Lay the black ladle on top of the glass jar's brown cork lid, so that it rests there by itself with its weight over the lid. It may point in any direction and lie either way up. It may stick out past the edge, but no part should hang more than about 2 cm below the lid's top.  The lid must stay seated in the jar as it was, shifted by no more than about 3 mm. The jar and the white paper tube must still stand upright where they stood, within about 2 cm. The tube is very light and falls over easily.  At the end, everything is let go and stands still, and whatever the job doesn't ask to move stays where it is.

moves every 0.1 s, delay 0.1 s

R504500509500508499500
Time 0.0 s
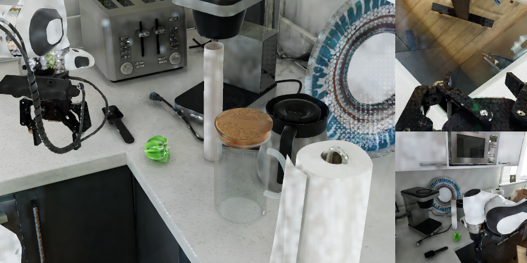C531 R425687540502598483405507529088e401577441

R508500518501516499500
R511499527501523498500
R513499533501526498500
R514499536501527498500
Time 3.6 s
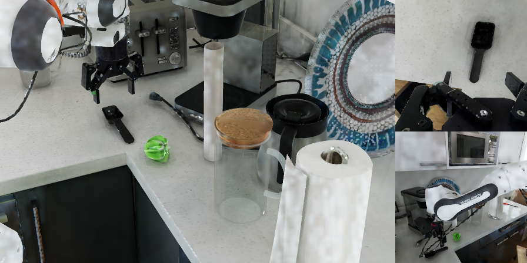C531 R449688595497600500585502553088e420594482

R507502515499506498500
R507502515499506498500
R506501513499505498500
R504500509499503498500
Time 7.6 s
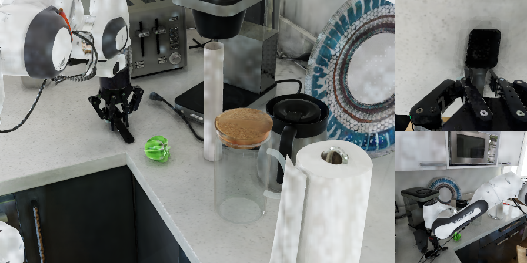C531 R450709599500600500589500546034e422602491

R500499499500500500466
R500501500500500501466
R500502501500500501469
R500501501500500501479
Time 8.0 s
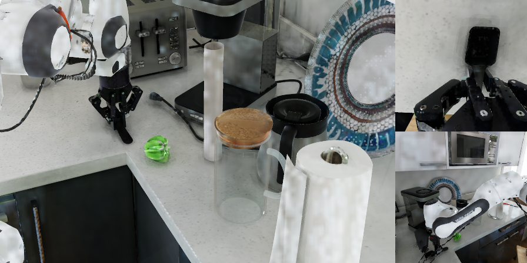C531 R450708599500600500589500546021e422601490

R500502501500500501480
R500501501500500501480
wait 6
R499501501
R499501501
R499501501
R499501501
R499501501
R499501501
R499501501
R499501501
R499501502
R499501501
R499501501
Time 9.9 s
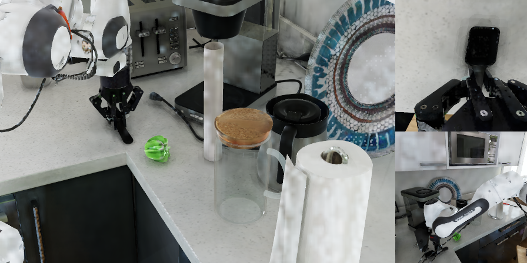C531 R450708599499600500589501545020e422601490

R499501501
R499501501
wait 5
R504489494
R507477489
R514458477
R519440466
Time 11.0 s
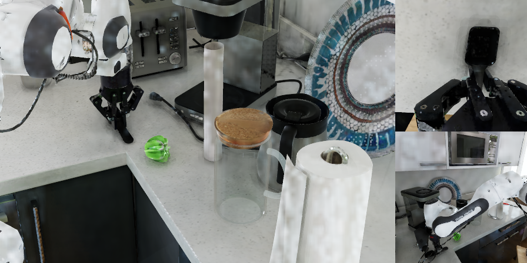C531 R451707599499600500589501546020e422600489

R523427454
R515441459
R515444451
R516449444
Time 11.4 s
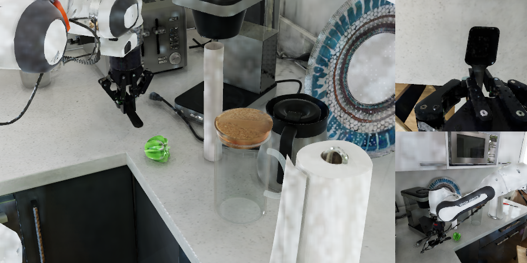C531 R458691592498600501589501546020e422594481

R521447437
R526444431
R518457444
R518458443
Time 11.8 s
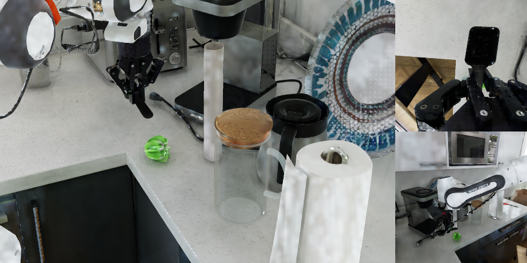C531 R465678580499600500589501546020e420587471

R520460441
R527457435
R528459436
R526463441
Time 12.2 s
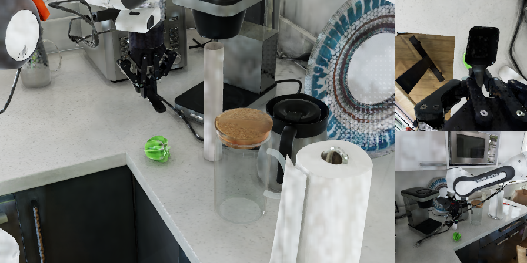C531 R474667567499600500589501546020e418583462

R521468446
R512477458
R513479460
R516479460
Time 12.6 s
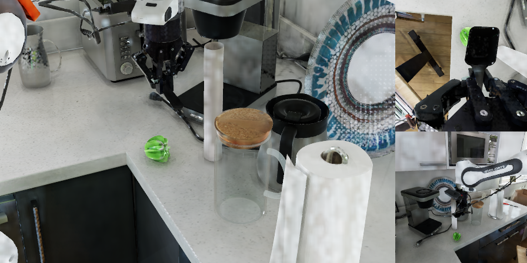C531 R482659555499600500589501546020e417580455

R521478456
R517480461
R519480461
R520480461
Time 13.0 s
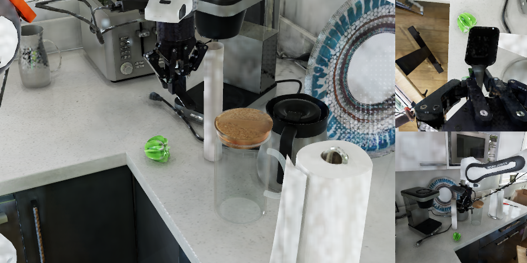C531 R489654546499600500589501546020e416579451

R524479459
R520481465
R523481465
R525481466
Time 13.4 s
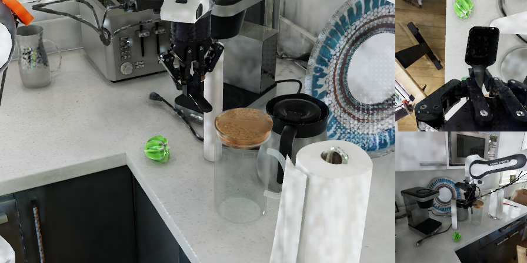C531 R497651538499600500589501546020e417579449

R530481464
R524483469
R526485471
R526488474
